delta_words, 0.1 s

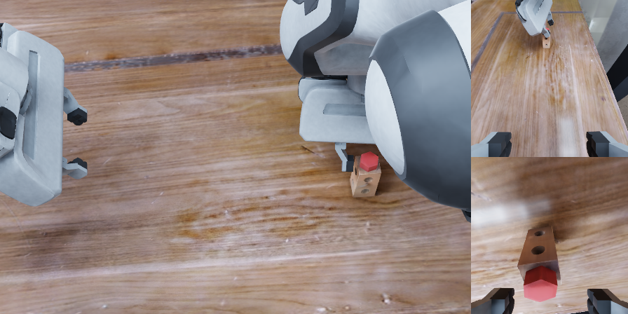R 183 815 533, 1 88 -48, 99 -6 -9, 57. L -183 703 491, 57 82 6, 11 0 -99, 61. Camera 893, 0 83 56, 100 0 0

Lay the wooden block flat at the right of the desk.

R left 5 down 21 away 11 tipnear 19 ccw 7 tipleft 2 open 1 L right 0 tipaway 0 close 1
